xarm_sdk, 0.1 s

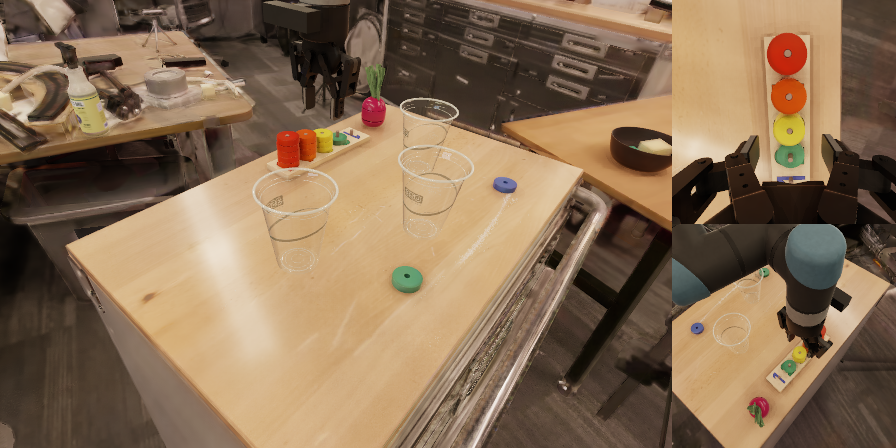R 778 -45 93, 0 0 -100, 100 -3 0, 55. Camera 332 437 349, 51 -60 -61, -75 -66 4
arm.set_servo_cartesian([778.1, -44.8, 93.2, -179.9, 0.2, 88.4])
arm.set_gripper_position(552)

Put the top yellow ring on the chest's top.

arm.set_servo_cartesian([778.6, -43.9, 87.3, -180.0, 0.2, 88.3])
arm.set_gripper_position(553)
